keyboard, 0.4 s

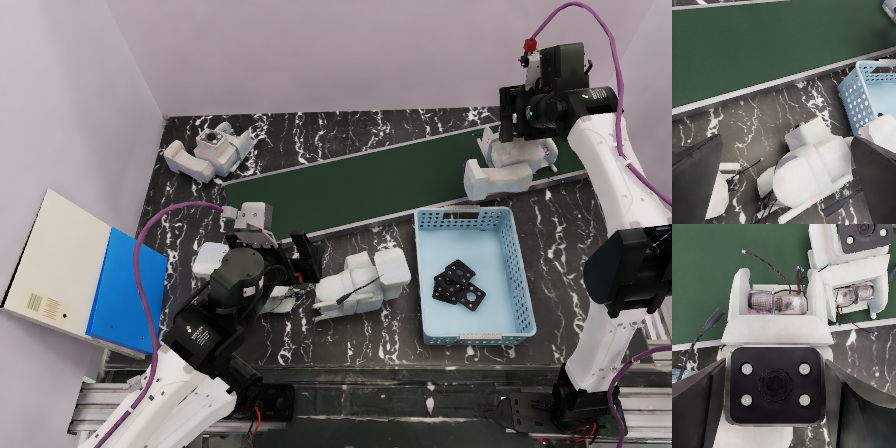R 330 732 659, -6 73 69, 99 -2 10, 65. L -110 737 410, 31 28 91, 92 -31 -22, 92. Camera 968, -4 85 52, 100 5 0

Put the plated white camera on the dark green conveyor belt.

R> a5 f27 w19 q4 x41
